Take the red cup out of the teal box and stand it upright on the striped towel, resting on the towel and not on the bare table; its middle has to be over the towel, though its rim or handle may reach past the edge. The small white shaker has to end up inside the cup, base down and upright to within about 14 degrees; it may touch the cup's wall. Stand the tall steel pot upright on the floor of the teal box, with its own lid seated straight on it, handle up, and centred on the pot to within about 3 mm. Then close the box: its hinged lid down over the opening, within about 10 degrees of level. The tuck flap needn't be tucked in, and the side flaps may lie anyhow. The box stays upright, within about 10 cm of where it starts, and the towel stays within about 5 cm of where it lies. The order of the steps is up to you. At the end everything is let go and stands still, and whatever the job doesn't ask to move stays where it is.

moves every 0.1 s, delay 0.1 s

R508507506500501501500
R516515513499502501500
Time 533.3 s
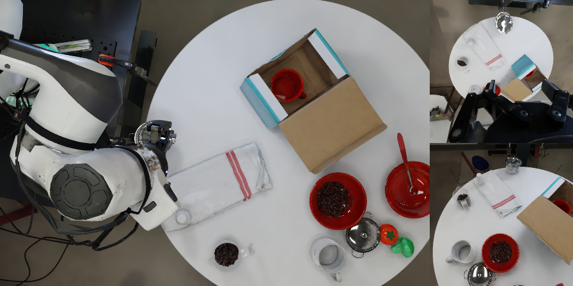C588 R477728251521597512513485598088e358650300

R525523520499503502491
R531529525499504503491
R534531526500505503492
R535531525500505503494
R536531525500505503494
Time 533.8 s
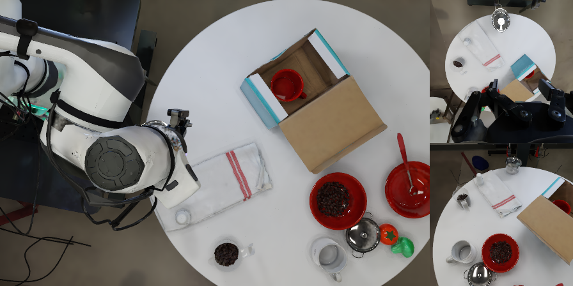C588 R485736259518598510516487598079e364648299

R536530525500505503494
R527522518500504502500
R527522518500504501494
R529522518500505501494
R534524522500505502500
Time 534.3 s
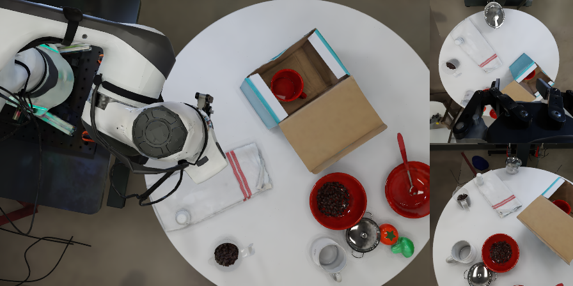C588 R494746267515599508520489597069e376645297

R528519518500504502500
R530520518501504502495
R533522519501505502495
R536525522500505502500
R530519517500504502500
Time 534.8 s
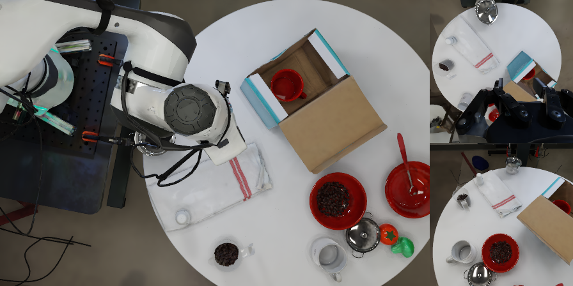C588 R502755274513599506524491597062e387644297

R532521519500504502494
R534522519500505502494
R537526522500505502495
R530520518500504502500
R531522518500504502495
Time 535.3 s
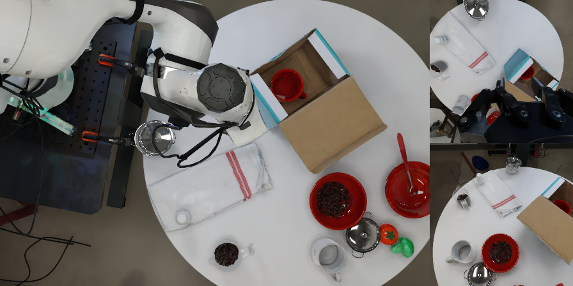C588 R511763282511599505528493596056e399645297

R533523519500505502495
R537526522500505502495
R531521517500504502500
R532523518499504502494
R534524518499504502494
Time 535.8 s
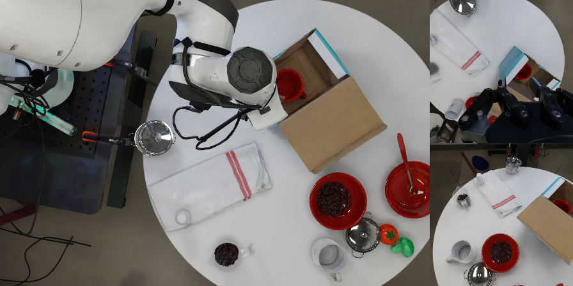C588 R519771289508600504532493595050e412647297

R537527521499505502495
R531521516498504502500
R532523516498503502494
R534524517498504502494
R537527520498504502495
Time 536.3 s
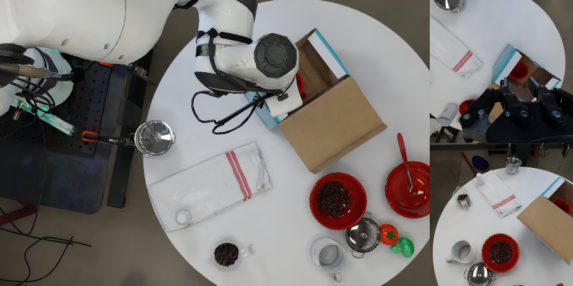C588 R528779296505600504536495593041e424652299

R530522515498503501500
R531524516498503502495
R533526517497503502495
R537528520497504502495
R530522516498503502500
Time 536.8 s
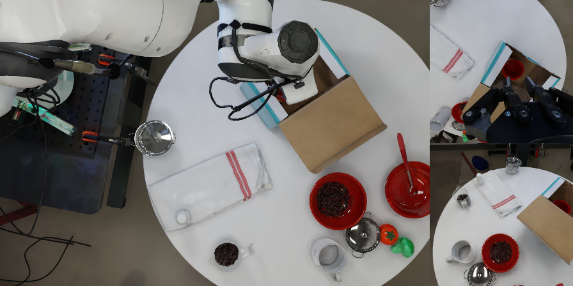C588 R537788303503600503539496592033e435658301

R528527515498503502495
R527531513498503502495
R529536514498503503500
R524528511498502502500
R522531509498502502500
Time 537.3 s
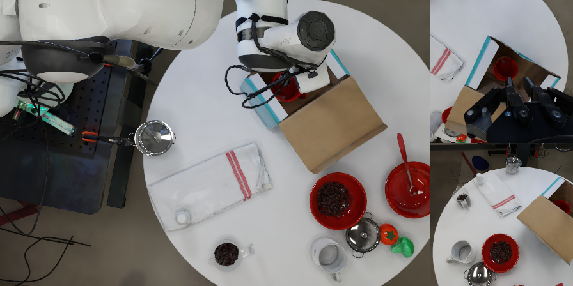C588 R544798310501600502542498591028e445666304

R519531507
R518531506
R517529506
R516523505
R514519503
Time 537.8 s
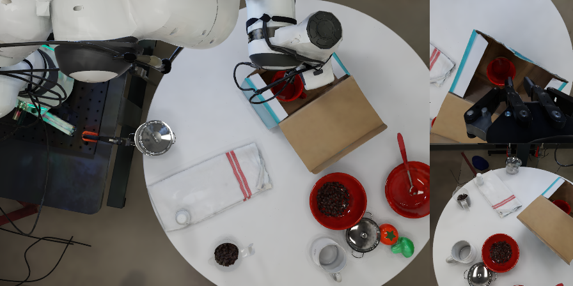C588 R548809313499600501543499590028e453674305

R512516502
R511513502
R510512502
R510511502
R509511502
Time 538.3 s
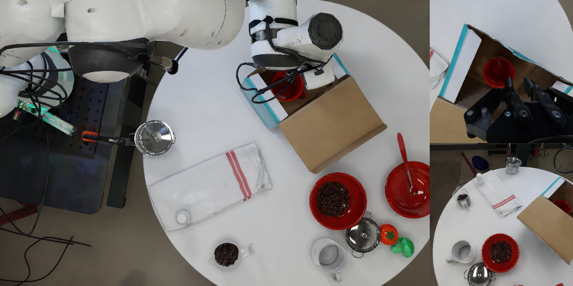C588 R549815314499600501543499590028e456679306

R509511501
R509509501
R508506501
R508503501
R508502501
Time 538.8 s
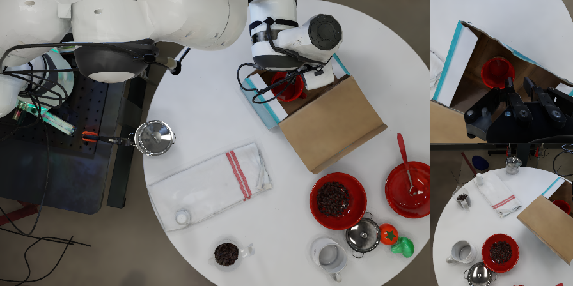C588 R550818314499600501543499590028e457681306

R507501501
R507501501
R505501500
R504501500
R502501499
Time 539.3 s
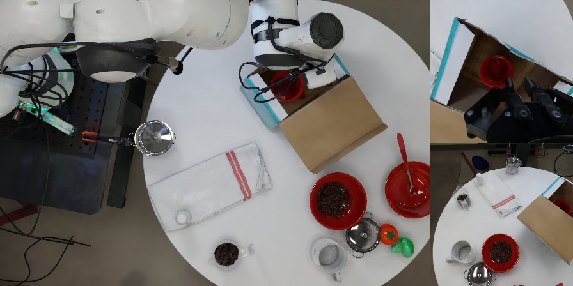C588 R551818314500600501543500590028e458682307

hold
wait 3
R500509498
R501519498
R502533497500499500500
R503544496500498500500
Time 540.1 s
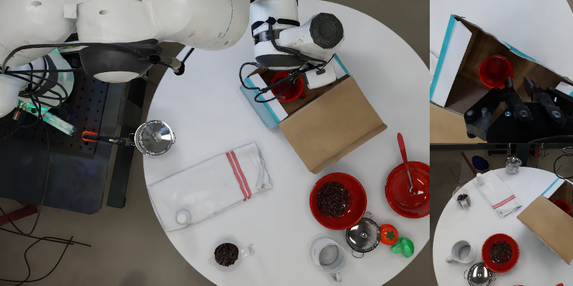C588 R552820314500600500543500590028e459684307

R504544495
R504539495
R504531496
R503526497
R503516497
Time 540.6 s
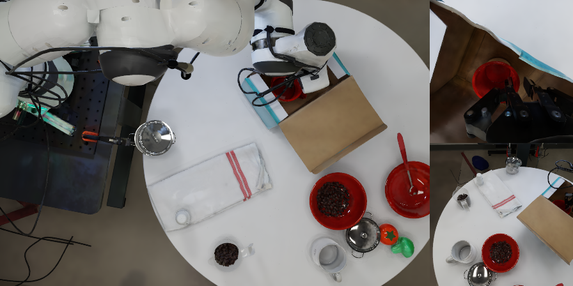C588 R551835314499600500543501590028e463693307

R503508498
R503502498
R502499497
R502499497
R501499497
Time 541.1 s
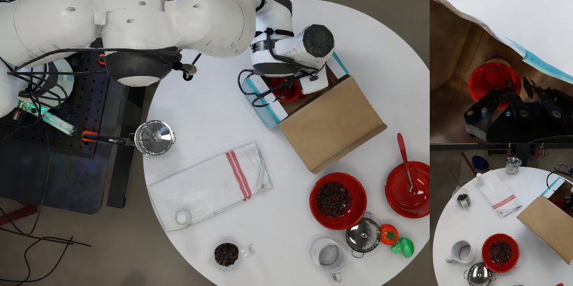C588 R552838314500600500543500590028e465695307

R500500498500498500472
R500500499500498500472
R499500500500499500474
R499500500500499500484
R499500501500500500493
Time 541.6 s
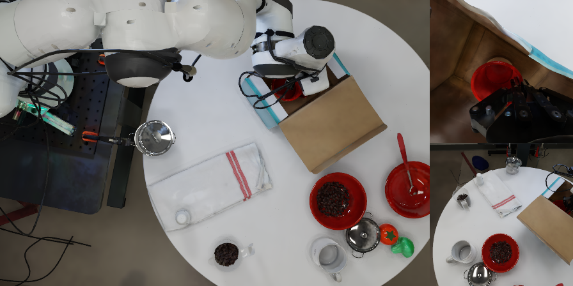C588 R552838313500600500542500591007e465695307

R499501501500500500494
R499501501500500500494
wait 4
R496488502
R494476504
R492457504
R490440505
R488423503
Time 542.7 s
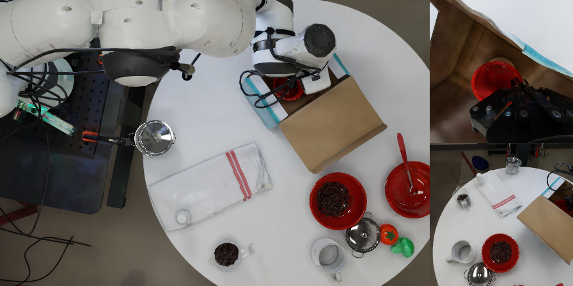C588 R553834314501600500541500591006e463692307

R485413501
R484431499500501503495
R482431498500501503495
R482431498500501503495
R483434498500501503495
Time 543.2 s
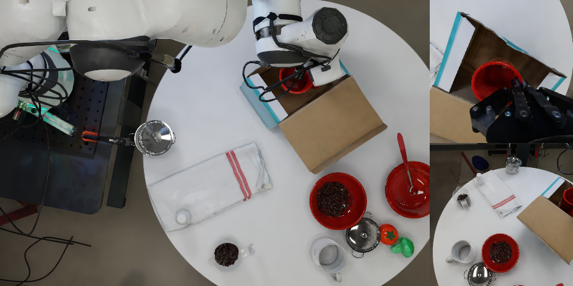C588 R554810315503600500541499591006e455678307

R484436499500501503495
R484454499499500503495
R484472499499500503495
R485486499499500503495
R486494498499501503495
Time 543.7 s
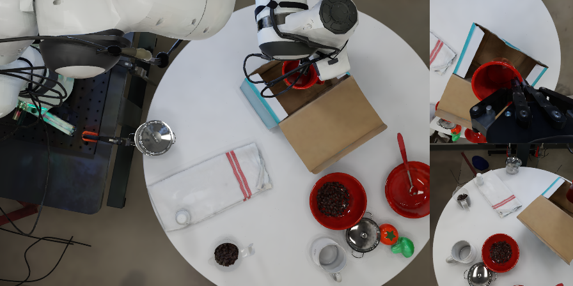C588 R553794315503600500541499591006e448670306

R488494498499501503495
R491492498
R494492499
R497494500
R498497501
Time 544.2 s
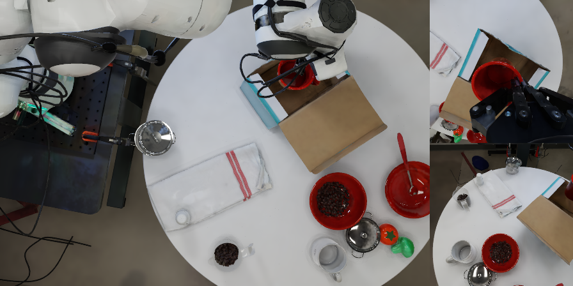C588 R550792314500600499541500591006e447668306

hold
R501502501
R501502500
R502502500
R502502500
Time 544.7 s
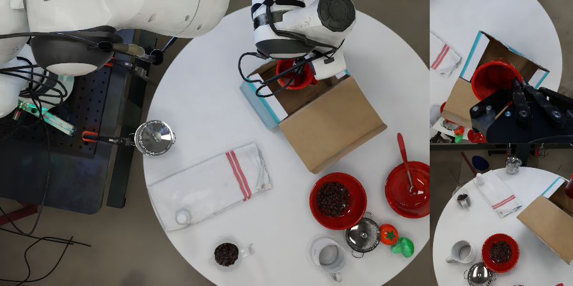C588 R549792314500600499541501591006e446667306

R502501500
R502501500
R502501500
R502501500
R502501500
R502501500
R502501500
R502501500
R502501500
R502501500
R502501500
R499492495
R495483490500499500495
R486483479501497500495
R475484469501496500495
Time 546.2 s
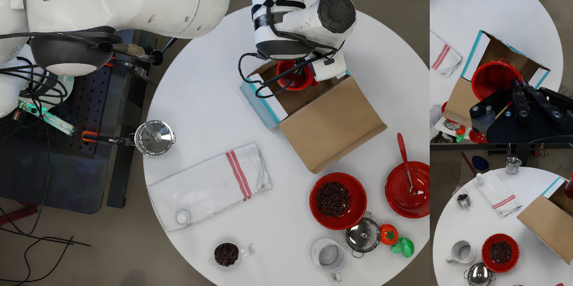C588 R550791313500600499542501591006e446667306

R466488463501494501495
R460491460501494501495
R458492461501494500495
R459493463501493499495
R459493463501493498495
